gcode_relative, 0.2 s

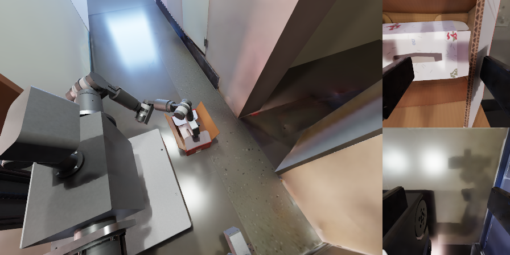R 341 -400 359, 0 0 -100, -1 -100 0, 86. L 439 220 192, 11 -11 -99, 0 -99 11, 69. Camera 245 -207 1072, 19 46 -87, 92 -39 -1

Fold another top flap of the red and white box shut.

T2 G91 G1 X0.5 Y5.4 Z-11.2 A0.0 B0.0 C0.0 S69.9
